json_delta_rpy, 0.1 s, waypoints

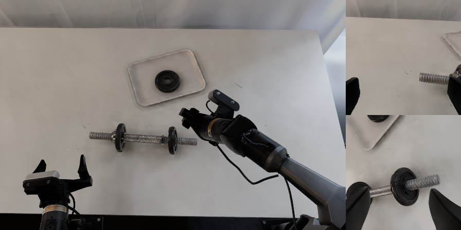R 285 -35 188, 42 34 -84, -34 -80 -49, 66. L 176 330 174, 92 15 -36, 15 -99 -2, 100. Camera -14 21 930, 41 1 -91, 1 -100 -1

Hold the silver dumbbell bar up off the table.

{"right": {"position": {"x": -0.3, "y": 138.7, "z": -34.1}, "rotation": {"roll": 0.3, "pitch": 11.4, "yaw": -10.6}, "grip": 0.66}}
